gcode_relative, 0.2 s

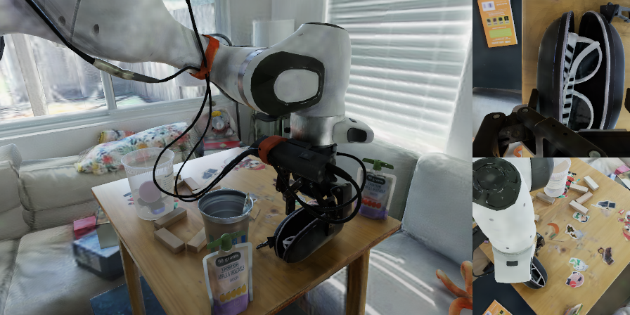R 571 -190 52, -4 -1 -100, 9 100 -2, 88. Camera 128 -458 398, 64 66 -38, 71 -70 -3

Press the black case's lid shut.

G91 G1 X0.0 Y0.0 Z-3.6 A-0.4 B-0.1 C0.2 S88.0
